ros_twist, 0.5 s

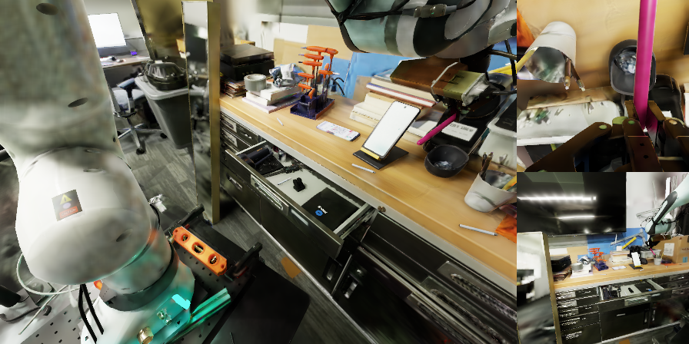R 606 -367 212, 42 -31 -85, 51 86 -7, 10. Camera -12 -297 429, 59 48 -65, 62 -79 -3

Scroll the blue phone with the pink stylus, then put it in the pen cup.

twist: {linear: {x: -0.033, y: -0.125, z: 0.024}, angular: {x: -0.35, y: -0.60, z: -0.16}}
gripper: {position: 0.000}
